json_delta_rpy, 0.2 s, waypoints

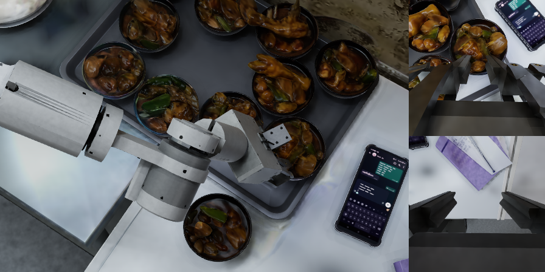R 406 -474 178, 3 1 -100, 0 -100 -1, 74. L 573 -82 64, 40 -18 -90, -50 -86 -4, 27. Camera 236 -162 1043, 29 19 -94, 55 -84 0

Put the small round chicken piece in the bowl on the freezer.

{"right": {"position": {"x": -0.2, "y": 0.0, "z": -0.3}, "rotation": {"roll": -0.1, "pitch": 0.0, "yaw": 0.0}}, "left": {"position": {"x": -0.2, "y": 2.1, "z": 5.6}, "rotation": {"roll": 0.2, "pitch": 0.0, "yaw": 0.1}, "grip": 0.33}}
